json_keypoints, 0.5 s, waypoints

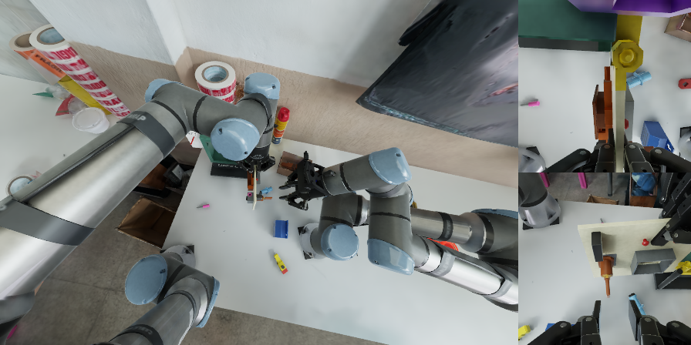R 187 -136 246, 11 56 -82, 98 -21 -1, 33. L 274 -49 237, -24 4 -97, -15 -99 0, 8. Camera 69 6 762, 37 -13 -92, -15 -99 7
{"right": {"points": [174.5, -203.1, 344.2, 161.0, -130.5, 245.9, 213.3, -141.5, 245.1]}, "left": {"points": [303.4, -53.8, 353.3, 272.0, -62.7, 237.0, 276.2, -35.5, 237.0]}}

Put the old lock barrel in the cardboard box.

{"right": {"points": [168.9, -188.5, 330.2, 154.2, -117.0, 231.2, 207.5, -125.5, 231.9]}, "left": {"points": [303.4, -53.8, 353.2, 272.5, -59.0, 236.9, 275.6, -39.2, 237.0]}}
